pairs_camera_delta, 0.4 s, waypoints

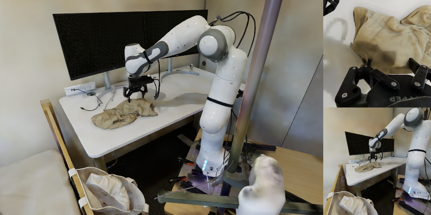R -161 -44 1135, -1 85 52, -88 24 -40, 88. Camera 609, 0 -86 -51

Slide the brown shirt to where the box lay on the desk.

position x=+111 y=-19 z=+60 rotation rx=-0.6 ry=-0.7 rz=-1.0
